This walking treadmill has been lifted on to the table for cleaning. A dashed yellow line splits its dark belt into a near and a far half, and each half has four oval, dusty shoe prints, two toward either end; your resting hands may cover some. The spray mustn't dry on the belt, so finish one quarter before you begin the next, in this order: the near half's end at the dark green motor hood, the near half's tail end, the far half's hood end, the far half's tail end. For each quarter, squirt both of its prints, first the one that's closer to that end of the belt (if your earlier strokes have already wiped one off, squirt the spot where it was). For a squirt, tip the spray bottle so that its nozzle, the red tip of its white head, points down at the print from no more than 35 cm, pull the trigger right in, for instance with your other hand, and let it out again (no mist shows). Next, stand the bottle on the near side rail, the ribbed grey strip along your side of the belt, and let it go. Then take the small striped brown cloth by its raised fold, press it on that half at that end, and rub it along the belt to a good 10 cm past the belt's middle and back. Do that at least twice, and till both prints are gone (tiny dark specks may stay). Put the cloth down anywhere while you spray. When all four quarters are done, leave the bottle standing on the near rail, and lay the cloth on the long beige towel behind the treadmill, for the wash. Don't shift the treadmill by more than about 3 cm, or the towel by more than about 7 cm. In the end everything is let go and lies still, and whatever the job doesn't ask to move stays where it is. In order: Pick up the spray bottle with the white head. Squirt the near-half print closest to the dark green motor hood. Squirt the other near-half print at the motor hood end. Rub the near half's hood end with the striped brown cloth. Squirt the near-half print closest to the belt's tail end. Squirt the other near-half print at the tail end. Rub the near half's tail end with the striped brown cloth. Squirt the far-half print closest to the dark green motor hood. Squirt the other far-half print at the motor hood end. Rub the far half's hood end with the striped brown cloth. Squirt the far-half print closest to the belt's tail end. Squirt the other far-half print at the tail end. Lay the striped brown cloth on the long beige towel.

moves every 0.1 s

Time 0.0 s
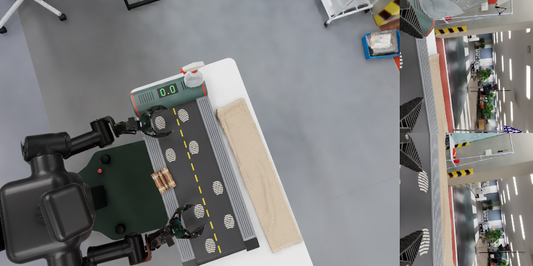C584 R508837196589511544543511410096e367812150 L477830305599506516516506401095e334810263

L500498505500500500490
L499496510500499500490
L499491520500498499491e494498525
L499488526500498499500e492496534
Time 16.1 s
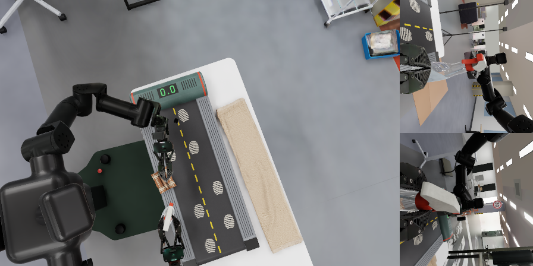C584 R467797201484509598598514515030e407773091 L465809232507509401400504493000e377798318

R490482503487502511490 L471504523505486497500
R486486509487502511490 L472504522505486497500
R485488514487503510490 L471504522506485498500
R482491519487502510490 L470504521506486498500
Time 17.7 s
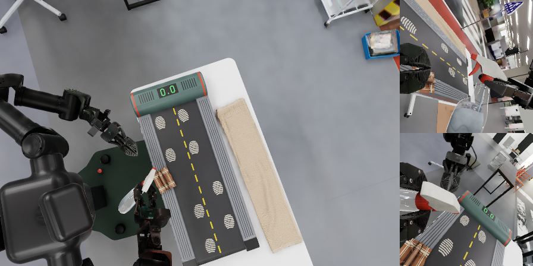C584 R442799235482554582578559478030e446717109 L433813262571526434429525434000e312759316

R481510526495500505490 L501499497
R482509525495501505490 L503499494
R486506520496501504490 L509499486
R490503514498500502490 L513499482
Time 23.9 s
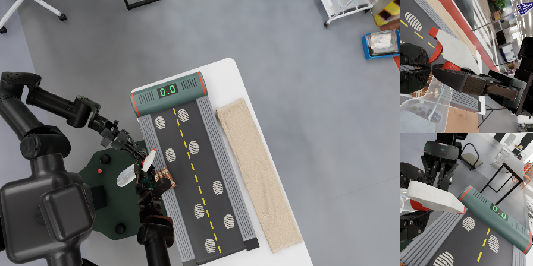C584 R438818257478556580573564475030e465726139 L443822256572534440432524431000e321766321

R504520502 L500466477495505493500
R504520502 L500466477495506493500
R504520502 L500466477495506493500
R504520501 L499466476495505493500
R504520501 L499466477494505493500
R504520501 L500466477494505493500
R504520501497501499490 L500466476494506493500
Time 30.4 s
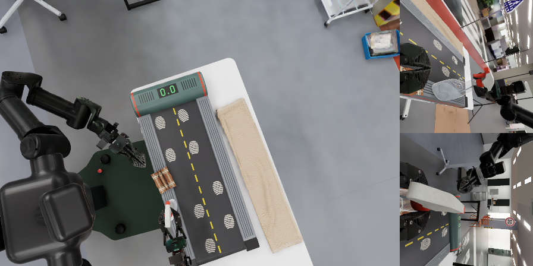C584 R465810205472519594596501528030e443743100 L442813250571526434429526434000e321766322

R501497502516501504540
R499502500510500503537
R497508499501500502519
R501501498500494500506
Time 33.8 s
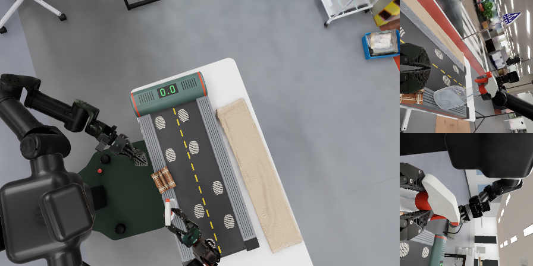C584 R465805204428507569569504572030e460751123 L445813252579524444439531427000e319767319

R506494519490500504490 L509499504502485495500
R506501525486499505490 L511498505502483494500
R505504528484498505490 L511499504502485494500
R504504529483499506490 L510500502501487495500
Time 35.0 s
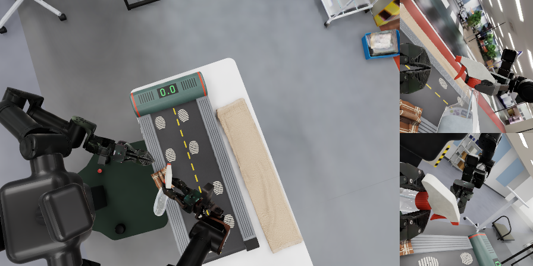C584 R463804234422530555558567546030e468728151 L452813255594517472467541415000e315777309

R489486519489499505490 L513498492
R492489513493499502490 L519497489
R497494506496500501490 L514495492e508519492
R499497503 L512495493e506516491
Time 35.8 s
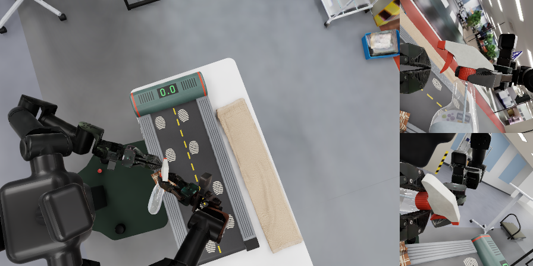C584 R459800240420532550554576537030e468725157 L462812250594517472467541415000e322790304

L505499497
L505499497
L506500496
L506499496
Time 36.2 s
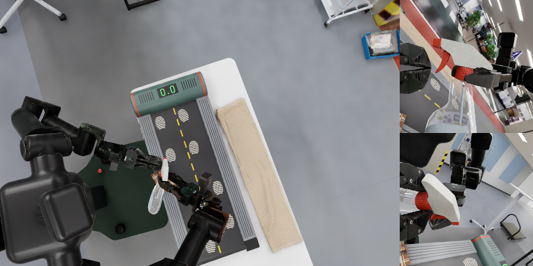C584 R459800240420532550554576537030e468725157 L464812249594516472467541415000e324793303

L505500497
L502500498
hold
hold
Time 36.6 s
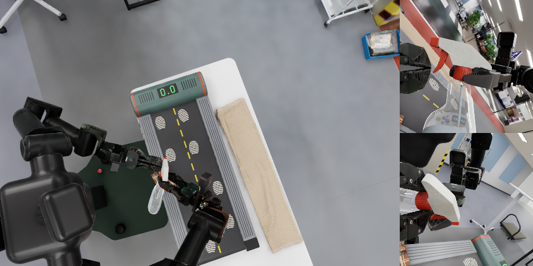C584 R459800240420532550554576537030e468726157 L465811248594516471467541415000e325794303

hold
R498507502
R496515504501500501490
R495517505
R497516505499499500490
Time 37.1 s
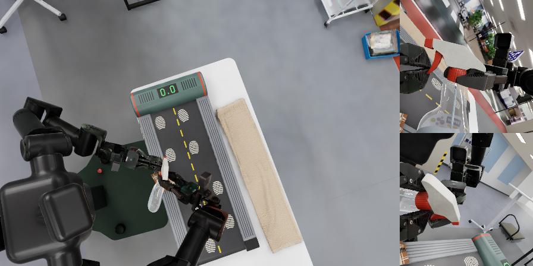C584 R459804241420531551553576538030e469729158 L465814249594518472467541415000e325794303

R497516505498498499490 L501495498
R497517506498498499490e502515507 L501491497
R497519506498498499490e502518506 L501488496498501497500
R497520506498498499490 L501484494498502496500
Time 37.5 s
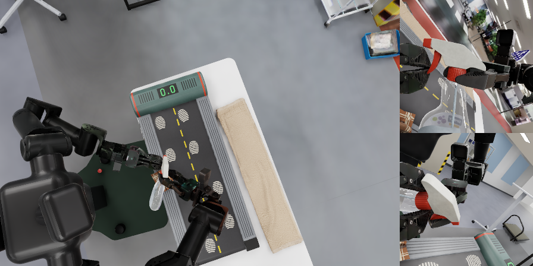C584 R458808243418532548553576539030e469734161 L465818250594521474467541415000e325794303

R496522507 L501481492498502495500
R496523507 L502477490497502495500
R497523508 L502473488497503494500
R497522508 L502470486496503493500
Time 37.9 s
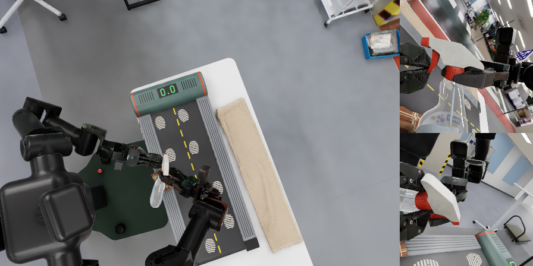C584 R458812245418532547552576539030e469737164 L464820252594524475467542415000e325794303

R497521507 L503469486496503493500
R497518505e500515500 L503468486496503493500
R497517504e500516499 L503468486496503493500
R497517506 L503467486496503493500
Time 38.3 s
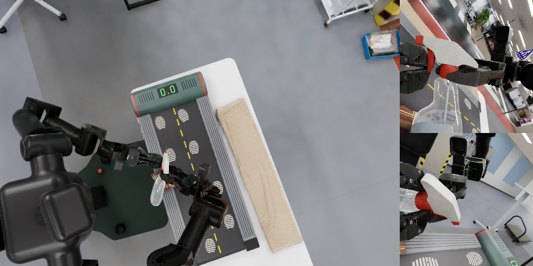C584 R458814247418532547552576539030e469741164 L464821252594524475467541415000e325794303

R497519506 L503467486496503493500
R497520507498500498490 L503467486496503492500
R497518506498500497490 L503465485496503492500
R497517505498500497490 L503465484496504492500
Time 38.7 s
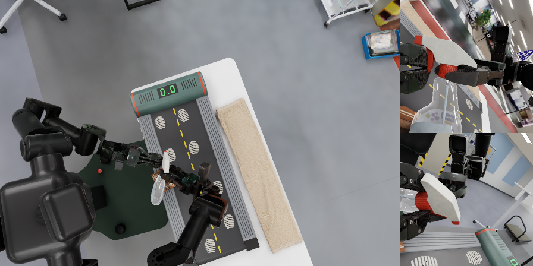C584 R458815248418532547552576539030e469742165 L464822253594525476467542415000e325794303

R497517504e499511502 L503464484496504492500
R497517504e499511502 L503464484496504492500
R497516504 L503464483496504492500
R497516504 L503464483496504492500
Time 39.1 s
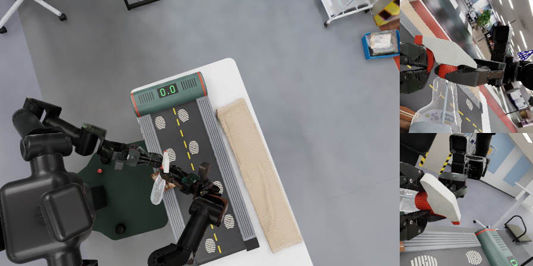C584 R458815248418532546552576539030e469743164 L464821253594525476467542415000e325794303

R497516504 L503464483495504492500
R497517504 L503464483495504492500
R497516504 L503464483496504492500
R497516504 L503464483496504492500
R497516504 L503464483496504492500
R497516503 L503464483496504492500
R497516503 L503464483495504492500
R497516503 L503465483495504492500
R497518505 L503464483496504492500
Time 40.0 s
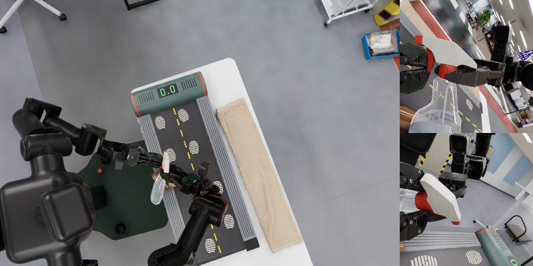C584 R458815248418532547552576539030e469743164 L464822253594525476467542415000e325794303

R497520506 L503464483496504492500
R496520506 L503464483496504492500
R496520506 L503464483496504492500
R497520506 L503464483495504492500
R496520506 L503464482495504492500
R496520506 L503464483496504492500
R497520506 L503464483496504492500
R497520506 L503464483496504492500
R496520506 L503464483496504492500
R496520506 L503464482496504492500
R496520505 L503464482495504492500
R496519505 L503464482495504492500
R497519506 L503464483495504492500
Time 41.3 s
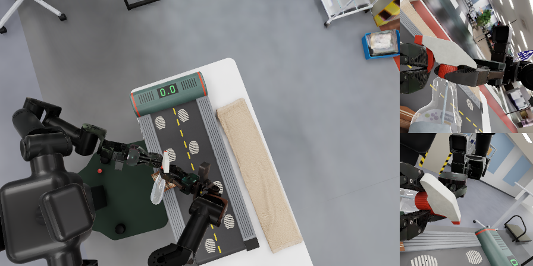C584 R458816248418532547552576539030e469744164 L464822253594525476467542415000e325794303

R497519506 L503463483496504492500
R497506499 L502475489496504492500
R498493492 L501488494496504492500
R498482485 L501488493496504493500
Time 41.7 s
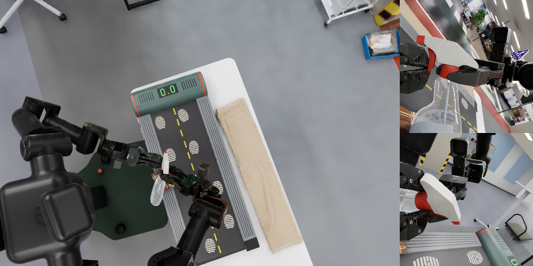C584 R458814247418534547553576538030e469741163 L464821252594520473467541415000e325793303

R499475481499501500490 L500490494498503497500
R498485489 L500489493499502498500
R497486485500502500490 L500497492500502500500
R495481477500504501490 L498502487500504502500
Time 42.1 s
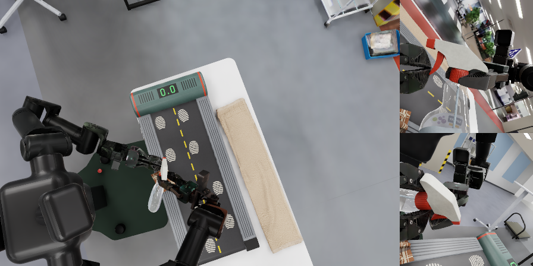C584 R457807240419534548554576537030e469735154 L464817248594516469465540415000e325793304

R498479476500504501490 L498501487501505502500
R494487475500507502490 L497501479501507502500
R490494470500510503490e488498449 L495501470500510503500
R489499465499511504490e484502446 L494501465500511503500
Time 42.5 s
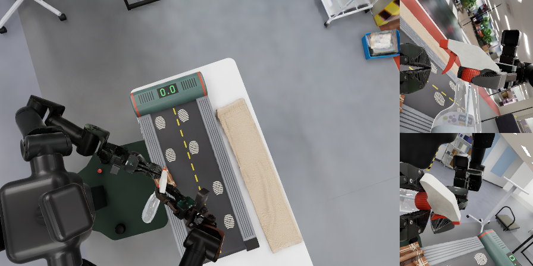C584 R456802227426533559557577528030e465730135 L462816237588519457453539421000e328795305

R488499469500510504490 L495500466501511503500
R491499482501506502490 L497501480501507502500
R492500482500506502490 L498500481500506502500
R491499479500507502490 L496503475500508503500e509510495
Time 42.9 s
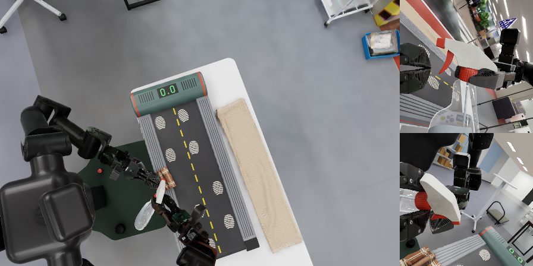C584 R453802218432530567557579522030e458731120 L460816226581522446442537427000e333798305

R493500480500507502490 L497500479500506502500
R493500485500505502490 L498501484500505501500
R494500487500505502490 L498501485501505501500
R495500488500504501490 L499503487501504502500
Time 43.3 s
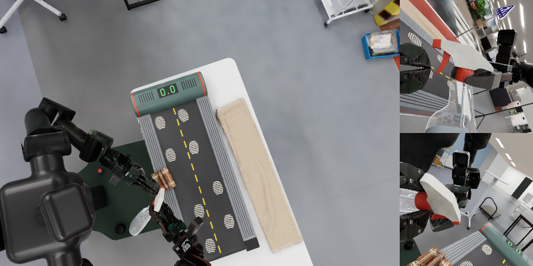C584 R451802212438529572557580517030e452732111 L459815218576523440436536432000e336800304

R495500490500503501490 L499502489500503502500
R496500492500503501490 L499502492500502501500
R497500495 L500503497
R498499497 L500503497501501501500
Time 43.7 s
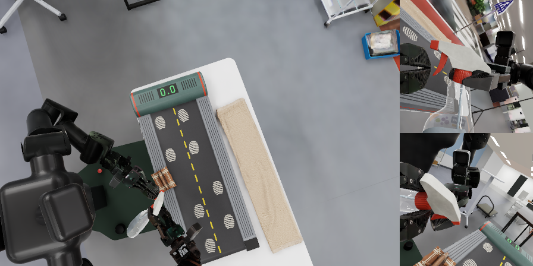C584 R450803209440529575557581515030e449733107 L458814215575523437434536434000e338802303

R497499496500501501490 L499503495501502502500
R497500494 L499501494
R497500494500502501490 L500501495500502501500
R497499497 L500502496
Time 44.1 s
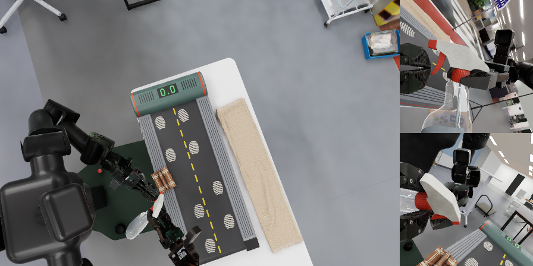C584 R450803207441528576557581513030e447734104 L458813212572524435431535436000e339803303

R498499499 L501503499
L500504501
L501505502
L501505502
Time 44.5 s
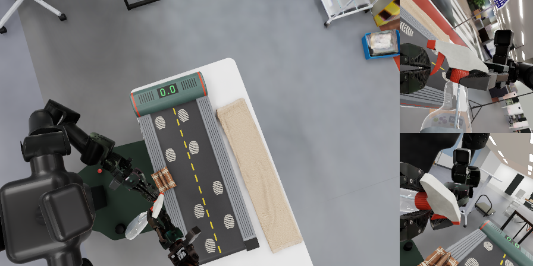C584 R449803207442528576557581513030e446734104 L458813212572524435431535437000e340803302

L501505502
L500503501
L500502501
hold
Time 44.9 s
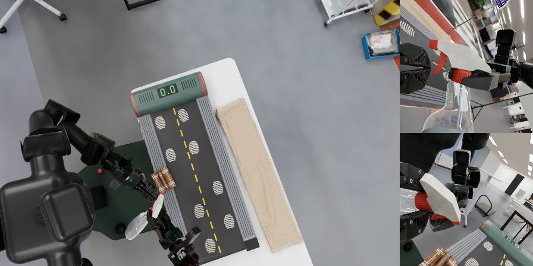C584 R449803207441528576556582513030e446734104 L458814212572524435431535437000e340803303

hold
R501507504500502499490
R502514507500503499490
R501516506
R502516505
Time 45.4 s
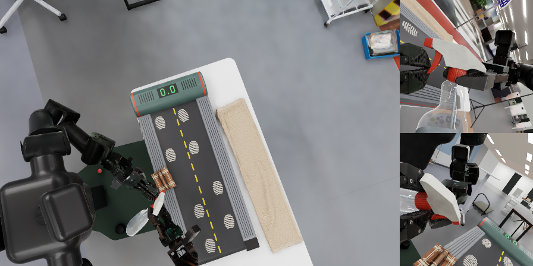C584 R450806209443528578557581513030e448735105 L458816213572526436431535437000e340803303

R502516504 L500495498
R502518504 L499492496
R502519504 L499489494498501498500
R502521504 L498485492497502497500
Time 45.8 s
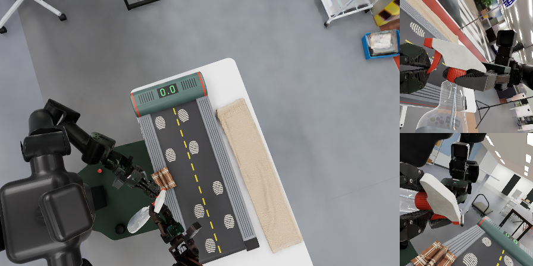C584 R450810211443526578557581514030e450737108 L459820215573530438431535436000e340803303

R503522504 L498481490496502497500
R503522505497500498490 L497477488496502496500
R504522506497501498490 L497473486495503495500
R504522505497501498490 L497471484494504495500
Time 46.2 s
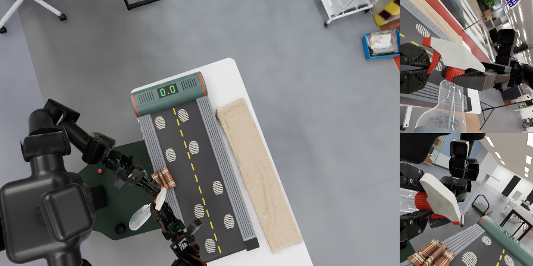C584 R451814213443526578556581515030e453739111 L459823217573532439432535436000e340803303

R504523504496501499490 L496470483494504495500
R503519503496501498490 L497469484494504494500
R503519502497501498490 L497468484494504494500
R504519502497501498490 L497468483494503494500
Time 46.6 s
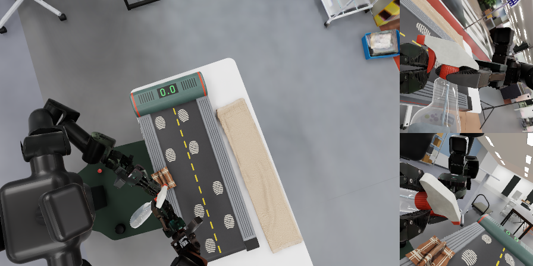C584 R452816215443526578556581515030e455740113 L459823217573532439431535436000e340803303

R504520502497501498490 L497468483494503494500
R504520502497501498490 L497468483494504495500
R503520501496501498490 L496467482494504495500
R503518501496501498490 L497466482493504494500
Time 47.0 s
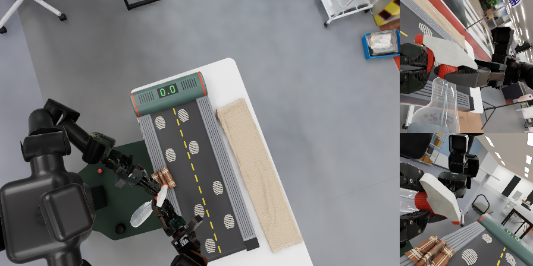C584 R452817216442526577556582515030e456741114 L459824218573533440431535436000e339803303

R504516500497501498490 L497464481493504494500
R503516500497501498490 L497464481493504493500
R503515499497501498490 L497464480493504493500
R503515499496501498490 L497464480493504494500
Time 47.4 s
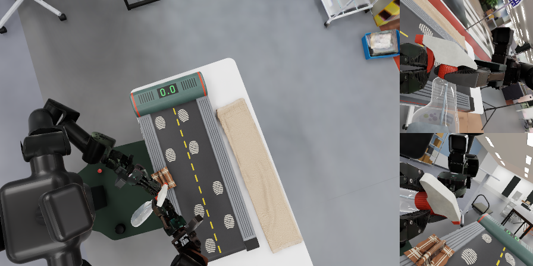C584 R452817216442525578556582515030e456741115 L459825218573533440432535436000e339803303

R503515499496501498490 L496463480493504494500
R503515499496501498490 L496463480493504494500
R503514499497501498490 L497463480493504493500
R503514499497501498490 L497463480493504493500
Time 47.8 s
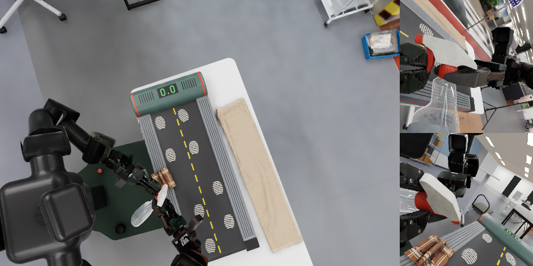C584 R452818216442526577556582515030e456741115 L459825218573534441432535436000e339803303

R502514498497501498490 L496463479493505493500
R502514498497501498490 L496463479493505494500
R502514498497501498490 L496463479493505494500
R502513499497501498490 L496463480493504493500
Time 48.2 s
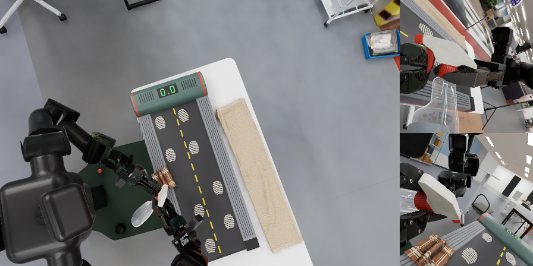C584 R452818216442526577556582515030e456741115 L459825218573534440432535436000e340803303

R502513499497501498490 L496463480493504493500
R502513499497501498490 L496463480493504494500
R502513498497501498490 L496463479493505494500
R502513498497501498490 L496463479493505494500
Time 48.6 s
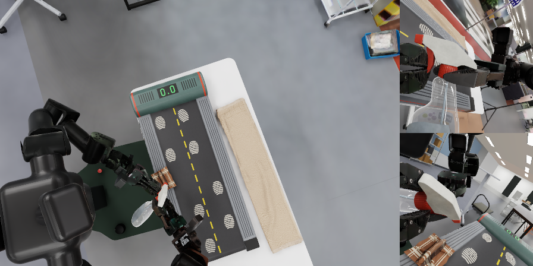C584 R452818216442526577556581515030e456741115 L459825218573534440432535436000e339803303

R502513498497501498490 L496463479493505493500
R502513499497501498490 L496463480493504493500
R502513499497501498490 L496463480493504493500
R501508496496501498490 L497468482493505494500
R500504494496501498490 L497473485493505494500
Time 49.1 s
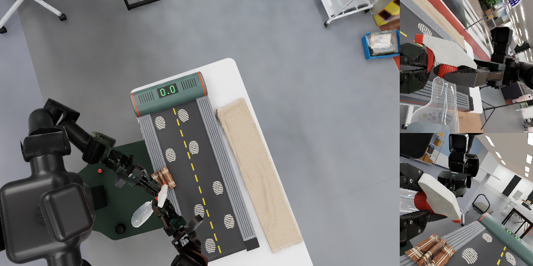C584 R452817216442526577556581514030e455740114 L459824217573532439431535436000e339802304

R498494491497501498490 L497480491493504494500
R497486487498501498490 L496488497495503495500
R496480486 L492491505497501497500
R496477486 L486491509498501498500
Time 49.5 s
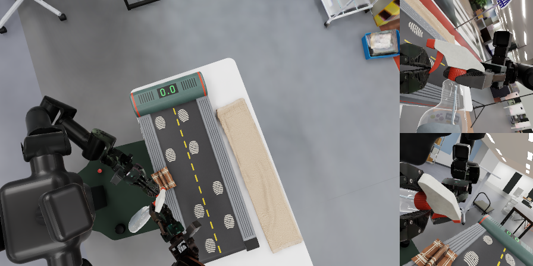C584 R450810211443529577557581512030e450737108 L456819217572524435431535436000e337799307

R499479488500500498490 L481495519500500500540
R503483490502500496490 L478498525501500502540
R511493489506501492490 L483494528502500503540
R517498488509501490490 L489493530503501505534
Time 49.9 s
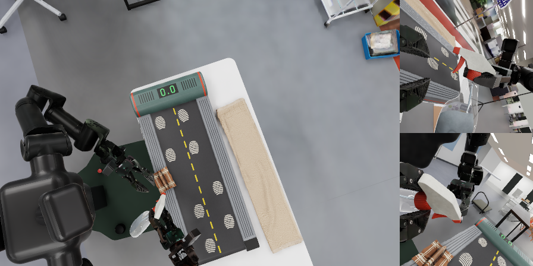C584 R452805206446529579564575516030e444736102 L449815226571525434429532437043e331787315

R521502485510502488490 L497491532504502507522
R523503482511502485490 L502492534505502509512
R523502480512502485490 L507496534505503511500
R522502479512502486490 L509501532505504513500
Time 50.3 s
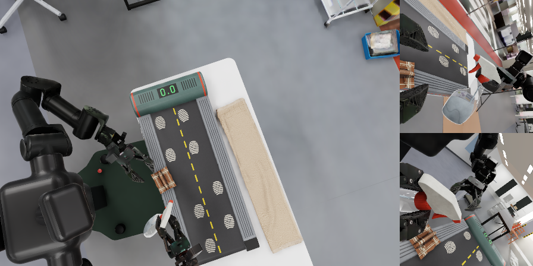C584 R460805200452527583577559526030e439739097 L448813236563537431422524442059e332780322

R521502478512502485490 L512510526506504513500
R520501477512502485490 L513519519506504513500
R518500475512502485490 L512528508505504512500
R517501473511502485490 L511532500505504510500
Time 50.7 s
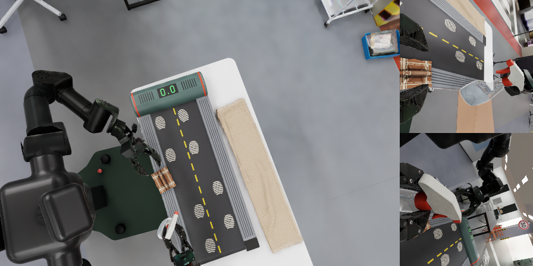C584 R468804189459520589589532534030e434744094 L452821242548553430415511449059e347782328

R516500472511502485490 L508534492503503510500
R514500473510502486490 L507532491503502508500
R509501483506502492490 L504521494502502505500
R507503486505502494490 L503517495501501504500
